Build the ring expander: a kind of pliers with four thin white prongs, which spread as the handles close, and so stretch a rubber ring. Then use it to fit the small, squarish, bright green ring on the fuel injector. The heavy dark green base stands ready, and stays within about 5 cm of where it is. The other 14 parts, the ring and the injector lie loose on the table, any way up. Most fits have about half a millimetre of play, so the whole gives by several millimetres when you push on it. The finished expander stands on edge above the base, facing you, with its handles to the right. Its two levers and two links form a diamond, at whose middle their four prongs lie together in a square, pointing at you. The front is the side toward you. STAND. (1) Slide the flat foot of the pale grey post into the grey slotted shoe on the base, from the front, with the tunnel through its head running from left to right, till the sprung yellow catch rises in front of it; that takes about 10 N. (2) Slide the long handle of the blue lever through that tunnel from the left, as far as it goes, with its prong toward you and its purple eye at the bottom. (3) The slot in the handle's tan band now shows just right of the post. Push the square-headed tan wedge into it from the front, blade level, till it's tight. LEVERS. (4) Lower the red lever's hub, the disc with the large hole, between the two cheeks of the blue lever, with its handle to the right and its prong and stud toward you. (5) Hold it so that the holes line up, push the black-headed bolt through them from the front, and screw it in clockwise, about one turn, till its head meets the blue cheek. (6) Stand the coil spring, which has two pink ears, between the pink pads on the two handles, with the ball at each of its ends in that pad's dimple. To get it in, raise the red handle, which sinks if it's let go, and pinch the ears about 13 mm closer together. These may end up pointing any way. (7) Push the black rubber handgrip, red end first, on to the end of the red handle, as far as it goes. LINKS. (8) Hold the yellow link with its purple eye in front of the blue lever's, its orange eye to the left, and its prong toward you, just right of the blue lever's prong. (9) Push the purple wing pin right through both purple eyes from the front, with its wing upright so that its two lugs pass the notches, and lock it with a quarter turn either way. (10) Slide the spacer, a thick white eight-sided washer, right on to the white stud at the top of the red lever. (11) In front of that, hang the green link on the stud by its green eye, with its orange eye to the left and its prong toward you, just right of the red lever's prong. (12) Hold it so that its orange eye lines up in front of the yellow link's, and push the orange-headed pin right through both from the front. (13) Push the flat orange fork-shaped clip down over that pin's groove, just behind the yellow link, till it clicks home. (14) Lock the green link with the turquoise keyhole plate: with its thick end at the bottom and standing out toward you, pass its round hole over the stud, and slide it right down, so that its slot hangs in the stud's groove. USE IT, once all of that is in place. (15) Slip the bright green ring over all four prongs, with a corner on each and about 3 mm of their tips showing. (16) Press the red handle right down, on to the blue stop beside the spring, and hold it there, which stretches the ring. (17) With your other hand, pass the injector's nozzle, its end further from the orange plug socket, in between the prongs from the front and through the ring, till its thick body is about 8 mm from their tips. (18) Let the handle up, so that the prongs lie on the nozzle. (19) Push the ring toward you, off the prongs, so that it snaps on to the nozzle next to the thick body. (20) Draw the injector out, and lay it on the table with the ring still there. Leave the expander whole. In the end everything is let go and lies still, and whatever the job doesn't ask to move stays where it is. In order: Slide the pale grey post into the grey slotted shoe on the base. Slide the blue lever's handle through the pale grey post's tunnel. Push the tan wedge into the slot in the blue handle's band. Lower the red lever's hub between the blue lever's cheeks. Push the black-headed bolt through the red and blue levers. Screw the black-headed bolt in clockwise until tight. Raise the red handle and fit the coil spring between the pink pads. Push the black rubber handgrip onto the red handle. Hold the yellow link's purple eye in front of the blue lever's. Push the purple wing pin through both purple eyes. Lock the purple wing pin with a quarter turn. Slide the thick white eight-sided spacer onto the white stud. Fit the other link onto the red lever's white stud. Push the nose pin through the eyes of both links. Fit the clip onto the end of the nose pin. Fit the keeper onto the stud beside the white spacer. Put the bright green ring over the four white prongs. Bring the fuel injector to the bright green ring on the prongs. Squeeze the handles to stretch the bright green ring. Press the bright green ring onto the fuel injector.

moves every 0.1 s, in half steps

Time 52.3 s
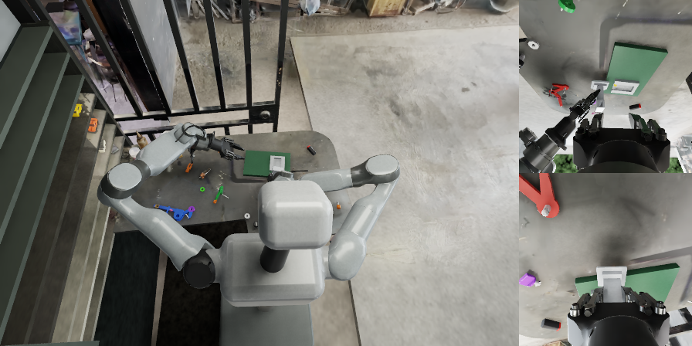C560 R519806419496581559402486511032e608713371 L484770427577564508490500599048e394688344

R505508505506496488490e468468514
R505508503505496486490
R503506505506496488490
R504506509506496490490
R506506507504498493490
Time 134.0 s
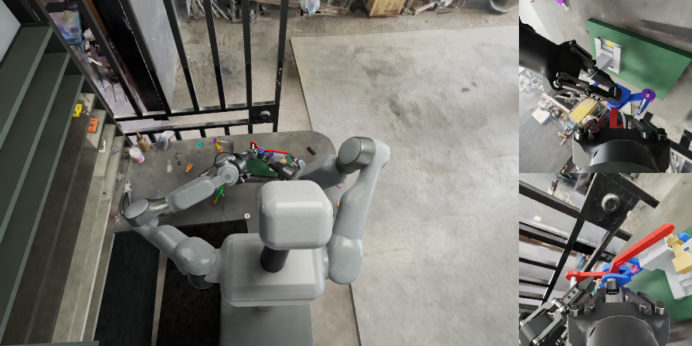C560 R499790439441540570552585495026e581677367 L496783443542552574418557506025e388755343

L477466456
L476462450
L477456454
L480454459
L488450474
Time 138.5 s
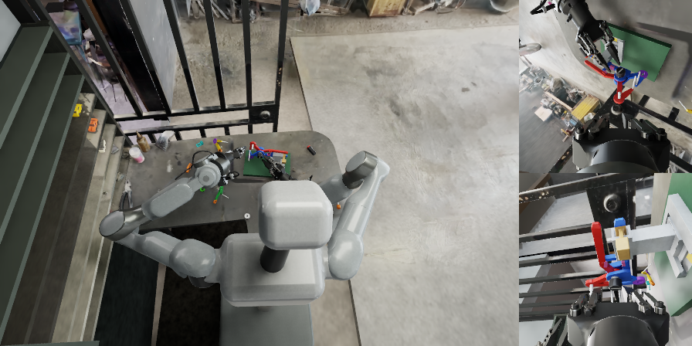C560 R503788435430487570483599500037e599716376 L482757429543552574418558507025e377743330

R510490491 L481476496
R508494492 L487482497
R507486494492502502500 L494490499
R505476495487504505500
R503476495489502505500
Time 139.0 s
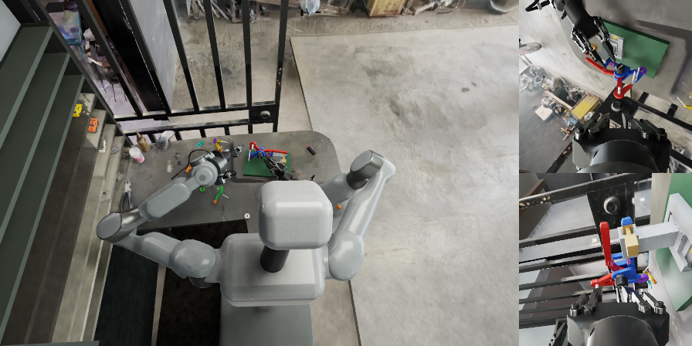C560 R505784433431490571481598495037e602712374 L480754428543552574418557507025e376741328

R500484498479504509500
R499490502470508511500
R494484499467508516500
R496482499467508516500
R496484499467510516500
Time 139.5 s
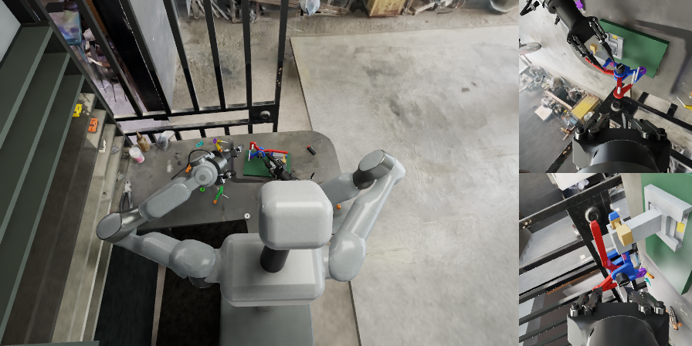C560 R505783434437504577469590470037e607706370 L480754428543552574418557507025e376741328

R496482499467512518500
R493484497469512517500
R493484497469512517500
R493484497470514519500
R493484497470514519500
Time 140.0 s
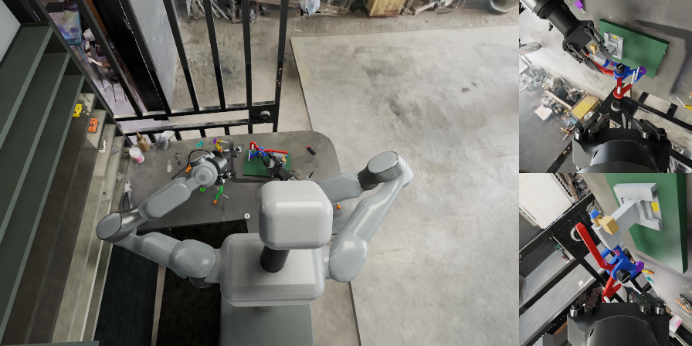C560 R504781434445519581451572450037e611702366 L480754428543552574418557507025e376741328

R491486496470514519500
R491482498472516519500
R491484498472518519500
R491486498473518517500
R487488497474518519500
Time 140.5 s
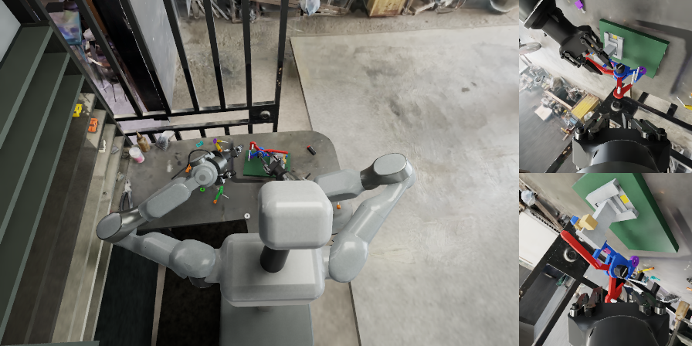C560 R504780434454532583434550444037e613701364 L480754428543552574418557507025e376741328

R487490497474518519500
R487494497475520518500
R487498497475522518500
R485504495475522518500
R487506499477522518500
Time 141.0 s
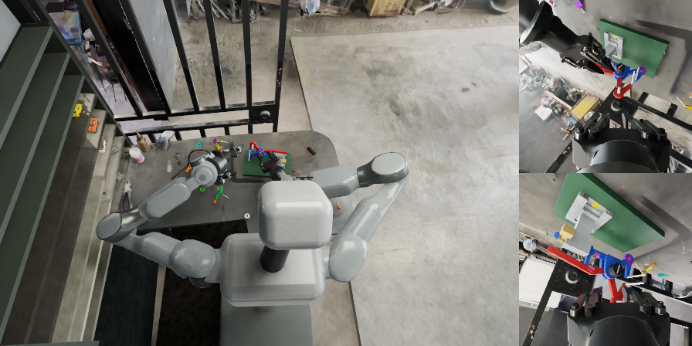C560 R503779434465545582416524451037e611703366 L480754428543552574418557507025e376741328

R489508498477524518500
R491508498479524517500
R489504498488514511500
R491506498488514509500
R496510499482522512500
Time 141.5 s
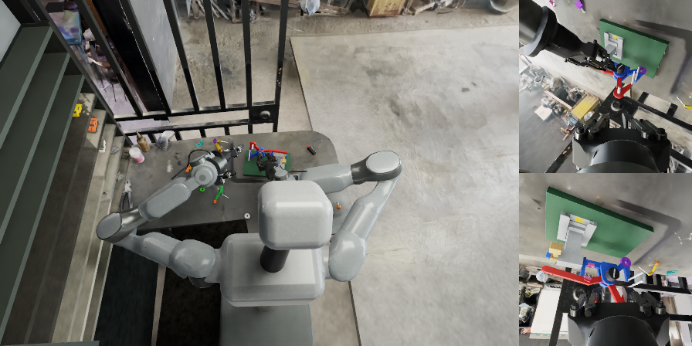C560 R502782434475556579406504467037e607706370 L480754428543552574418557507025e376741328

R492504500488516511500
R492504500488516511500
R498510499482524512500
R494504499490516509500
R491506498490516511500
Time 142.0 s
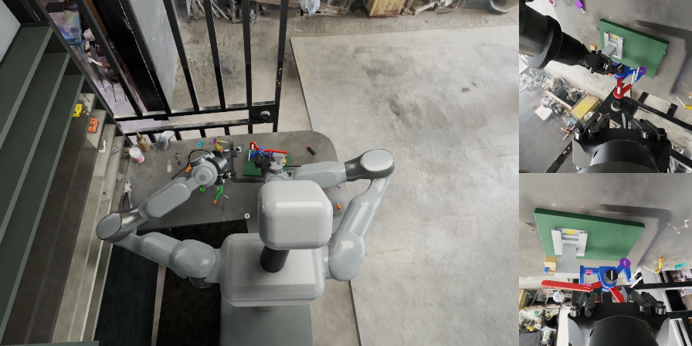C560 R502783434483562576402492484037e602708373 L480754428543552574418557507025e376741328

R497512497485526514500
R494506499490518509500e469482509
R491506498492516508500e467472508
R498504500490522509500
R496504501493516506500
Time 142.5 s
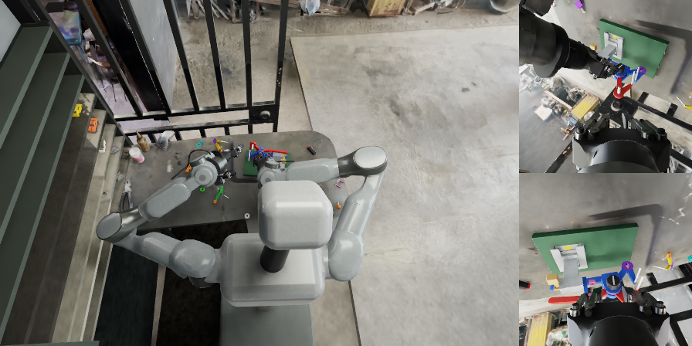C560 R502785434491569572402482505037e596706376 L480754428543552574418557507025e376741328

R494502501497508503500
R497504497e490484500
Re493484497
hold
hold
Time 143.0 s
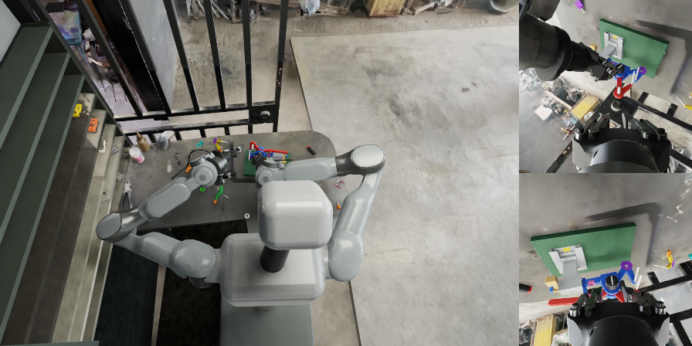C560 R501785434492569572402481508037e594705376 L480754428543552574418557507025e376741328

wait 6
R498510511
R498516517501500498500
R499516513
R498514509
R498512511e486484501
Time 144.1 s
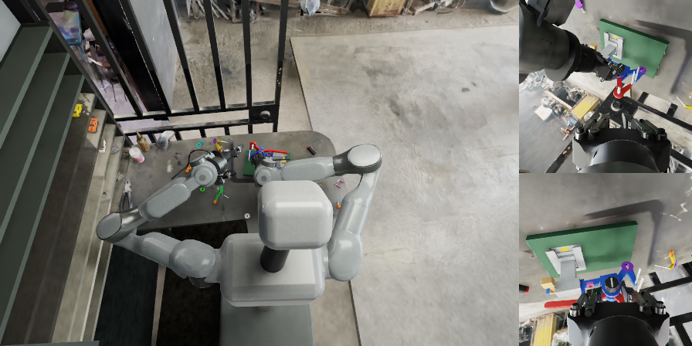C560 R500788437493569572402482508037e592705377 L480754428543552574418557507025e376741328

R500512508499500496500e484480500
R500506508
R497506507
R499508506
R499506504
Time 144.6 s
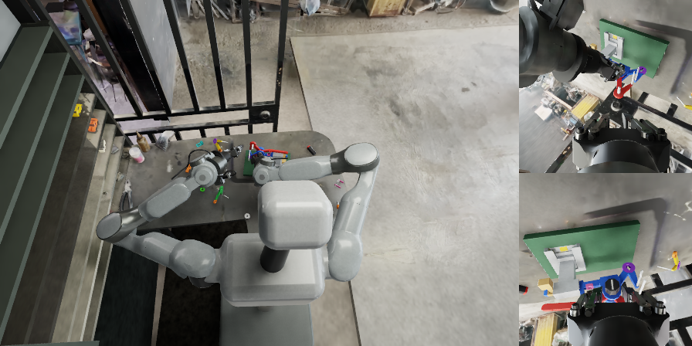C560 R500790439494569572402483508037e590703378 L480754428543552574418557507025e376741328

R499506504
R499506504e490490500
R500506502e492488500
hold
R500500500501500498462
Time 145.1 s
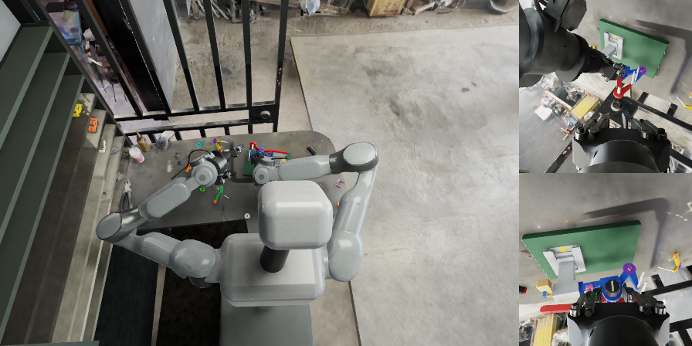C560 R500791439494569572402484508032e589702377 L480754428543552574418557507025e376741328

R500500500501500498462
R498500500500500500474
R498498500500500500475
R500498500500500500475
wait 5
R499500502502498516490
R499500502503498532490
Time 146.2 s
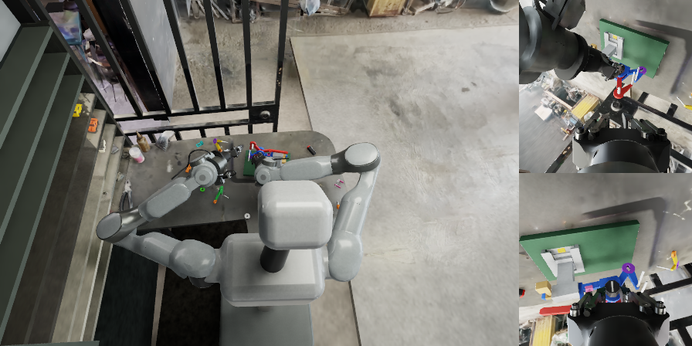C560 R500791439492569572402481508026e590703377 L480754428543552574418557507025e376741328

R502500501503500540490
R502500501503500540490
R502500501503500540490e585578470
R502500501503500540490e582586464
R502500501502500543490
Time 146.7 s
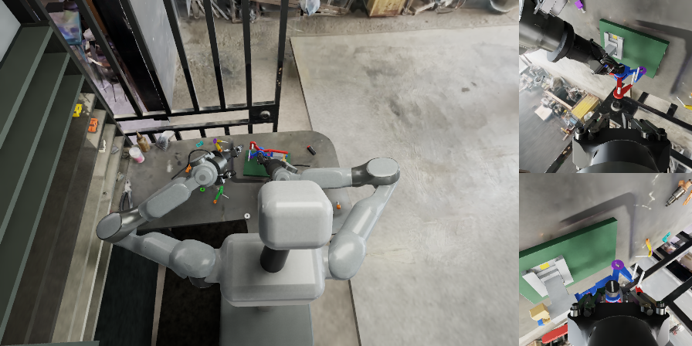C560 R500791440466558574417445506026e612720369 L480754428543552574418557507025e376741328

R502500501503500540490
R502500501503502540490
R502500501503500540490e550580451
R502500501503500540490e546582450
R502502501503500540490
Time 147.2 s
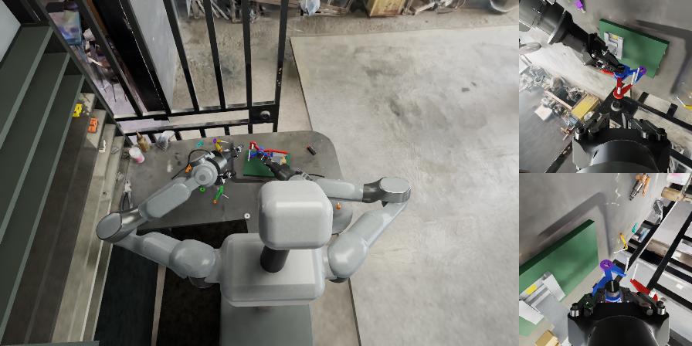C560 R499790440448540575442419503026e625738358 L480754428543552574418557507025e376741328

R502502501503500538490
R502502500503500538490
R500500500503500538490e514562462
R500500500503500538490e508564463
R500500502503500540490
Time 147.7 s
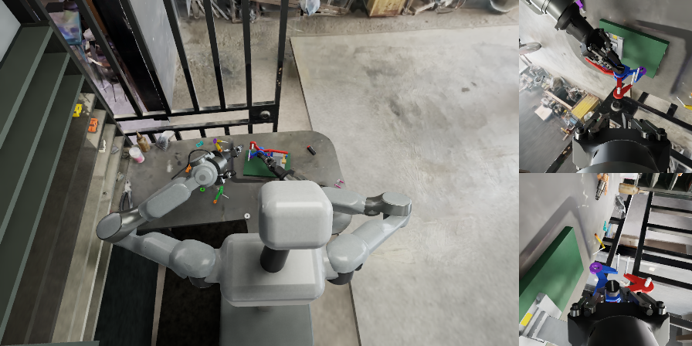C560 R499790440437517576474403501026e629752349 L480754428543552574418557507025e376741328

R500500500503500538490
R500500500503500538490
R498500500503500538490
R498502500501500533490
R496502501502500528490
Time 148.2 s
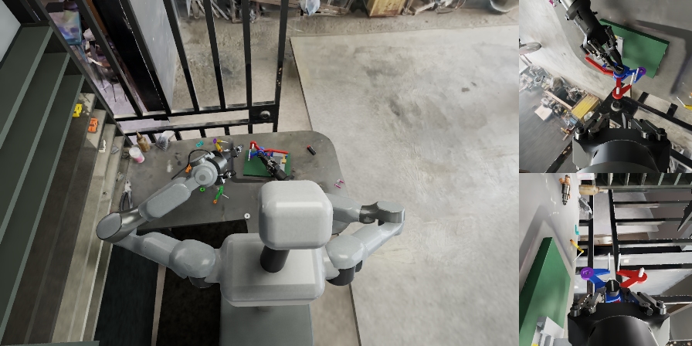C560 R500789440435494576506400498026e627762345 L480754428543552574418557507025e376741328

R496502501502500516490
R496502499
hold
hold
R498498500500500500514
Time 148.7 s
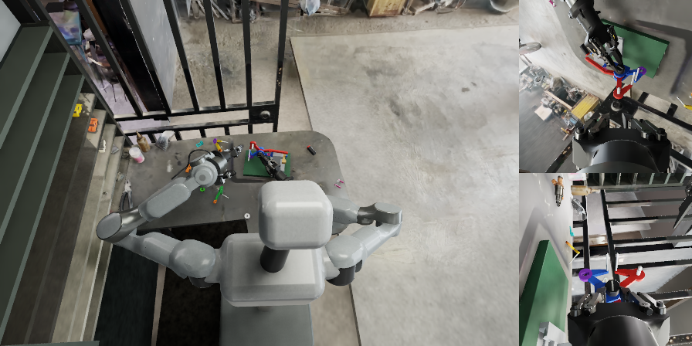C560 R499789440435491576511401497026e626765345 L480754428543552574418557507025e376741328

R498498500500500500513
R498498500500500500511
hold
hold
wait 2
R500502498497500488500
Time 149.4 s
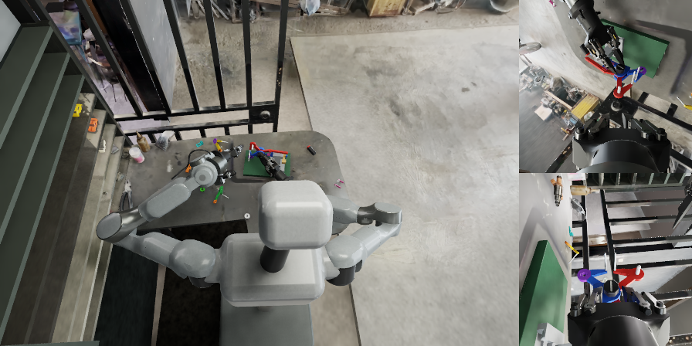C560 R499789440435491576511401497037e626765345 L480754428543552574418557507025e376741328

R500502498496500476500
R502492500499500469500
R505490503498502466500
R502488501499500467500
R500488500499498467500
